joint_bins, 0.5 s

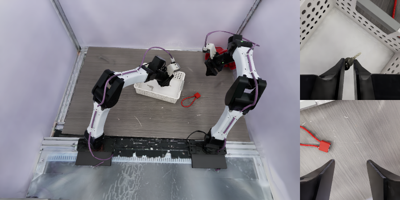R joints -11 109 103 -69 -31 -67, 410 -324 184, 32 46 -83, 86 -51 5, 55. L joints -41 123 90 -12 21 18, 381 -93 86, 26 -72 -65, -93 -36 2, 15. Camera -192 26 909, 48 -1 -88, 2 -100 2

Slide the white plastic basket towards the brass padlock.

128 128 128 128 128 128 160 128 140 115 153 128 128 21
